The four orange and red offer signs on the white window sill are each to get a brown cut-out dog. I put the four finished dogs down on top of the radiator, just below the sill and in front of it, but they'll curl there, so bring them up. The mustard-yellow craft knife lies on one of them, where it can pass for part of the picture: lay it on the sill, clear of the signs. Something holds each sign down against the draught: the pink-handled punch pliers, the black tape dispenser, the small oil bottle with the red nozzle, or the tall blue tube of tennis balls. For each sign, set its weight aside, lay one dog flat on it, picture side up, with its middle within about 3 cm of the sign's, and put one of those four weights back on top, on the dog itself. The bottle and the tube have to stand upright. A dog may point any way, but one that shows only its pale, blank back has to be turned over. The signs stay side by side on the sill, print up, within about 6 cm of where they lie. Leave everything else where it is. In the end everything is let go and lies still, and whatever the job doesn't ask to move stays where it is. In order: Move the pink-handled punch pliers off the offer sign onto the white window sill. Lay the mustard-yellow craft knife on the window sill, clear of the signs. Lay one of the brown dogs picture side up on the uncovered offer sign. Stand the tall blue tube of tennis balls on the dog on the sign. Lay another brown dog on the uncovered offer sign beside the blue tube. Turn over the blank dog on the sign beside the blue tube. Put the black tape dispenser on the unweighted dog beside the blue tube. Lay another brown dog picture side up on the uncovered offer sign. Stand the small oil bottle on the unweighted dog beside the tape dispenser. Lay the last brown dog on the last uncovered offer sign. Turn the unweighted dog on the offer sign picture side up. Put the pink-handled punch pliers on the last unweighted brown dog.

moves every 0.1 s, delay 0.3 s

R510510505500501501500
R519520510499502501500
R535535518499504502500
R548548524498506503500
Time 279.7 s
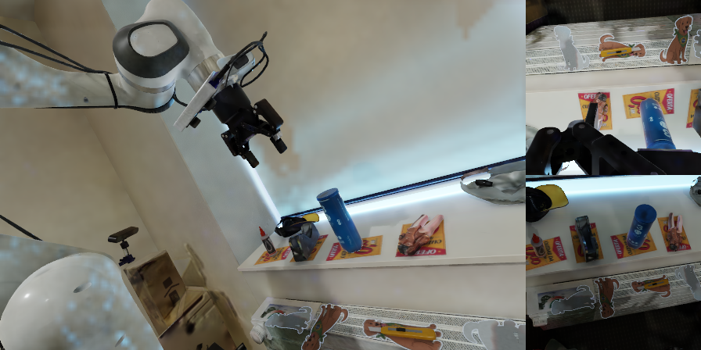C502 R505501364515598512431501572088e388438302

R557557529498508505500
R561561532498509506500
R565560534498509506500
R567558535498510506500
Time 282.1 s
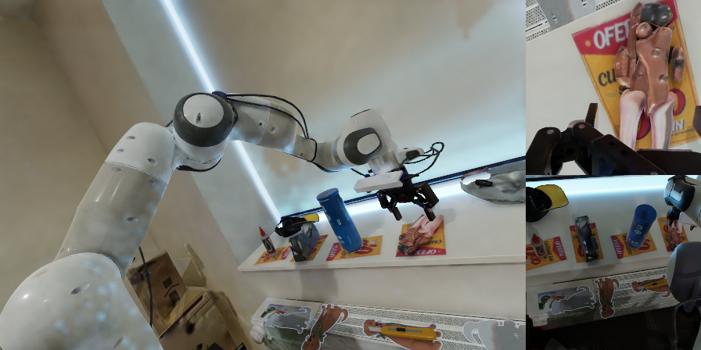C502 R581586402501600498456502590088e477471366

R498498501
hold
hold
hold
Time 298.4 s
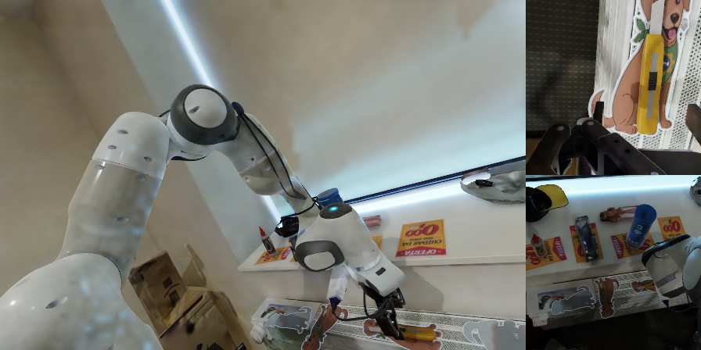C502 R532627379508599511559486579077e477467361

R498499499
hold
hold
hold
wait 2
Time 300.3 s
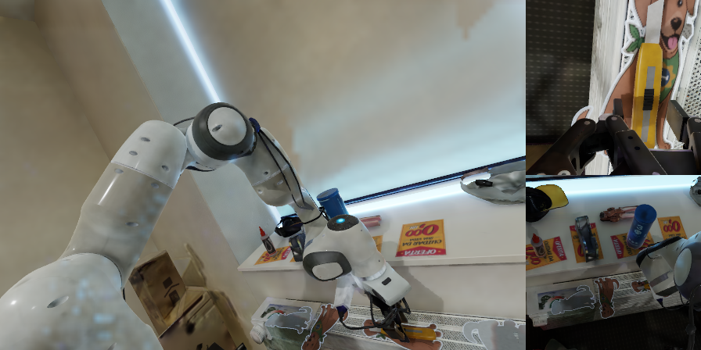C502 R534637384508599511558487580046e481476364

R505511503
R504511502
R503509501
R502506501
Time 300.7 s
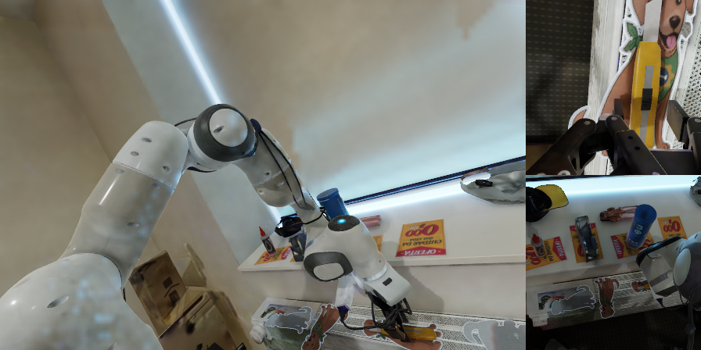C502 R534638384508599511558486580046e482477364

R501504500
R501504499
R500504499
R500504499
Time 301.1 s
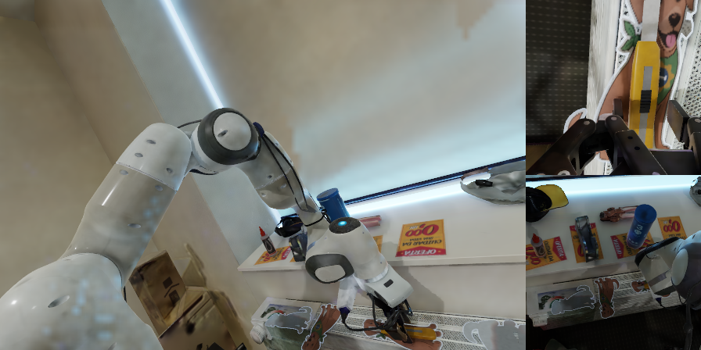C502 R535639385509599511559486580047e482479365

R500504499
R500504499
R500504499
R500504499
R500504499
R500504499
R500504499500499501460
R500504499500499501460
R500504499500499501460
R498502499500499501471
R497502499500499501475
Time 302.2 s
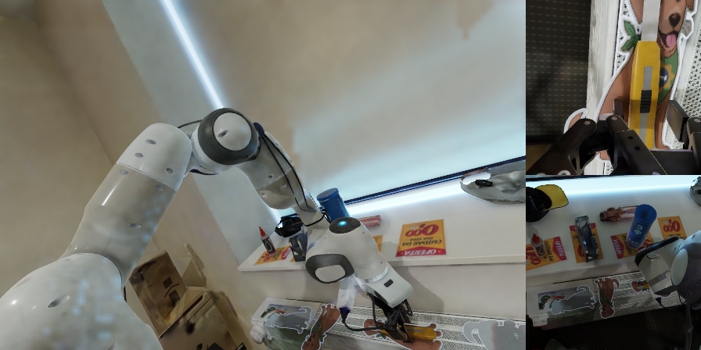C502 R535639385509599511559486579038e482479365

R497502499500499501475
R497502499500499501475
R497502499
R497502499
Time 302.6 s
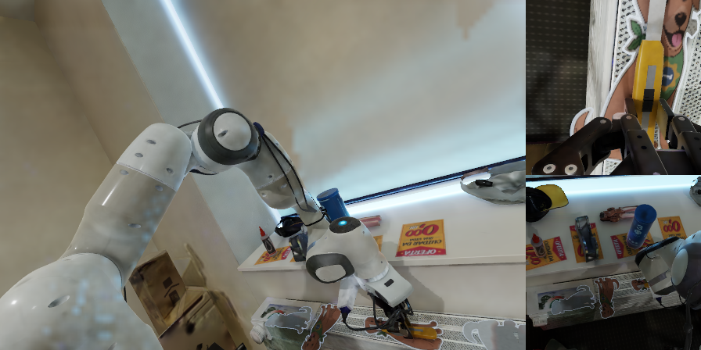C502 R536639385509599511559486580025e482478364

R497502499
R497502499
R494490494
R491478489
R500460479
R509442470
R521427465501501501490
R527418465
R529416468502502502490
R528420469502502502490
R529426472502502502490
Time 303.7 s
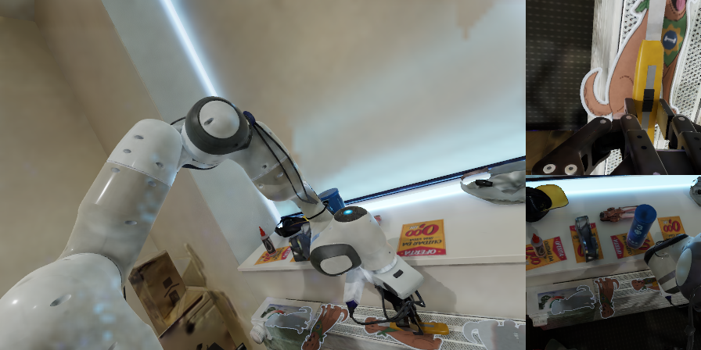C502 R542630377510599509559487580025e480472362

R532431474502502502490
R540438479502503502490
R548442482502503501490
R556448487502502501490
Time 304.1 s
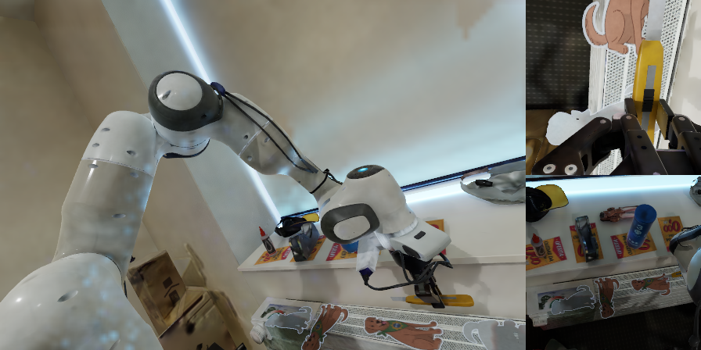C502 R555610366510599509560487579025e474461358

R561454491
R567462494502502501490
R573471495501503501490
R578479496
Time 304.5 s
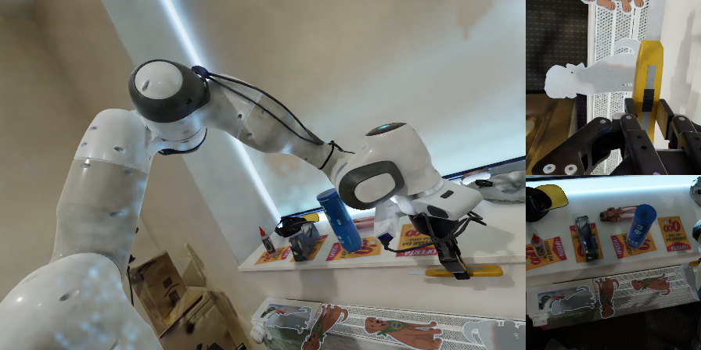C502 R572593360509599509561487578025e474459355

R581484498
R580490499
R578493499501502500490
R558506500
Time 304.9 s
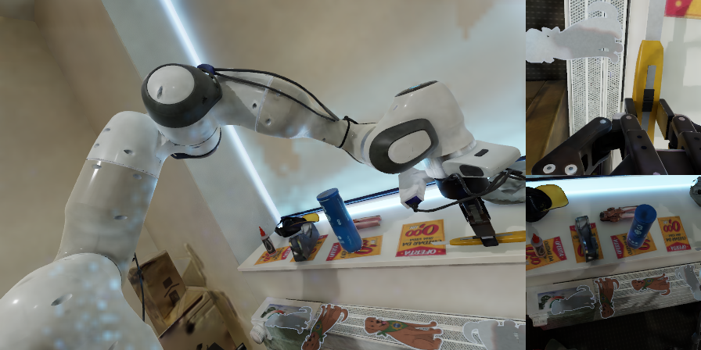C502 R590586359509599510563487577025e479465353

R539518500
R521519502
R511513503
R507503504
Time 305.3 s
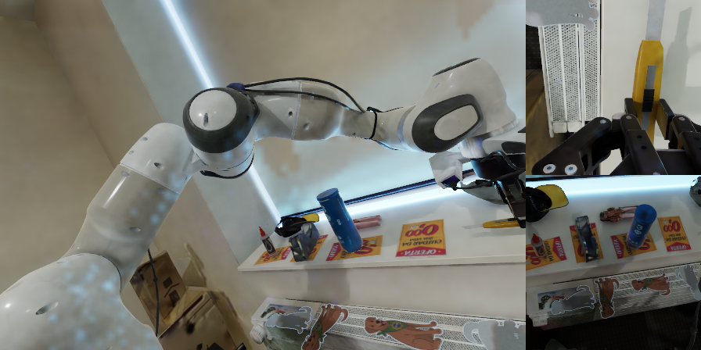C502 R609587358509599509564488576025e489482351

R507495504
R507493503503500499490
R507494502503501499490
R506496501503501499490
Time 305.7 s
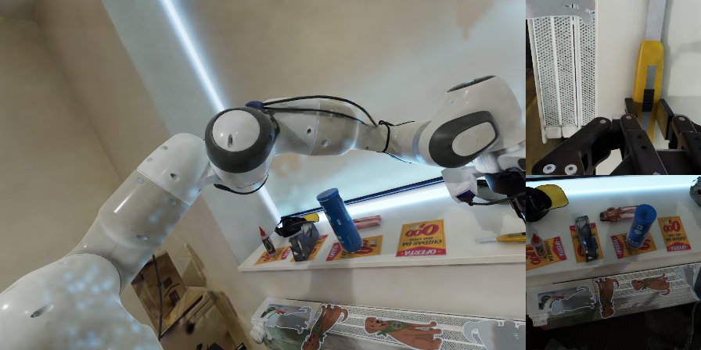C502 R611597358508599508564489576025e492492350

R506499501503501499490
R505499501503501499490
R505499501
R504499500
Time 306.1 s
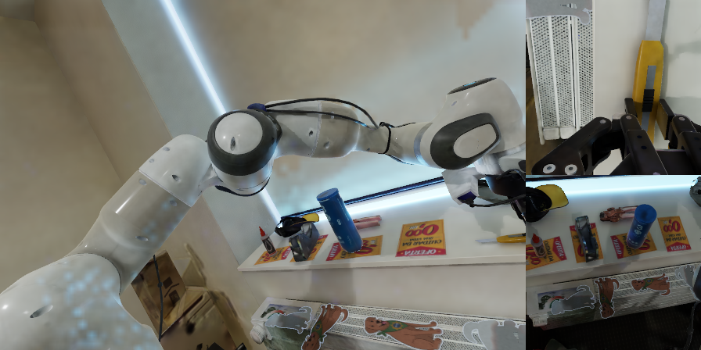C502 R612597359508599508564489576025e493493350

R504499500
R504499500
R504498500
R504499500
R503499500
R503499501
R502499501
R501499501
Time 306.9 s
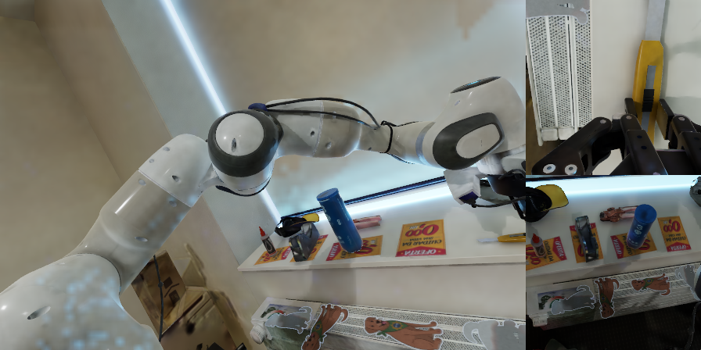C502 R612597358509599510564487575025e493493349

R500499502
R500499502
R500499502
R500499501
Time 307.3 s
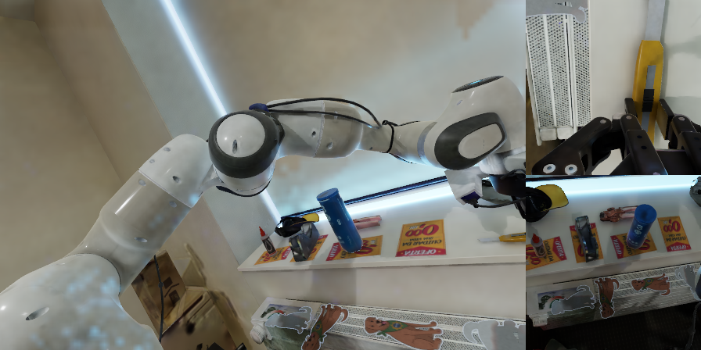C502 R613597358509599510564486575025e493493348

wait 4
R499499501500499501540
R499499501500499501540
R499499500500499501540
R499498500500499501540
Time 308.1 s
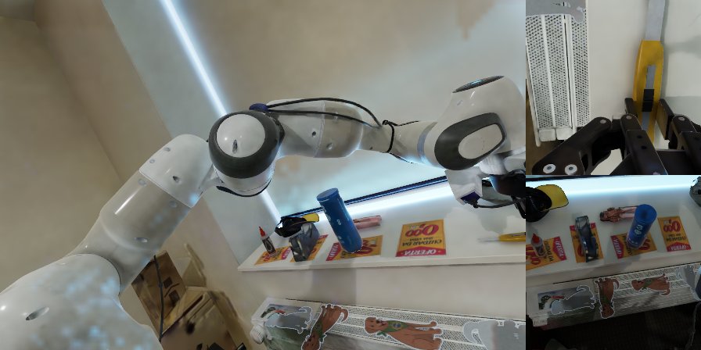C502 R613597359509599511565486575025e493494348

R498498499500499501527
R498496499500499501514
R499496499
R499496499
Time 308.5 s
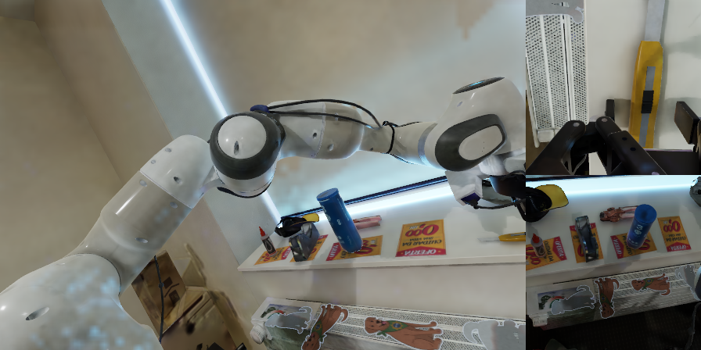C502 R613598359509599511564486575066e493494348

R499497498
R499498498
R499498499
R499498499
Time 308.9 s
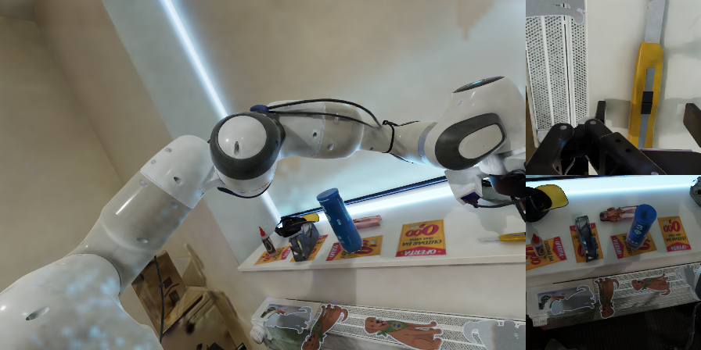C502 R613598359509599511564486576074e493494348

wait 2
R495485499500499500500
R490472499500497500500
R465472502498485500500
R440477506497474501500
R417488510496465501500
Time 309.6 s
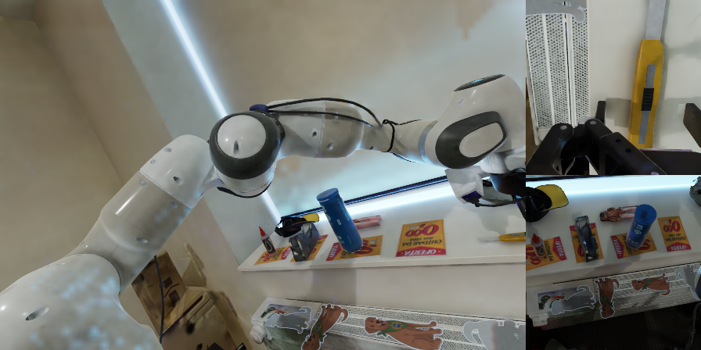C502 R614595359509599511563486576074e492491349

R404496514495461500500
R399506515494459500500
R399512513494458499500
R405520511494457499500
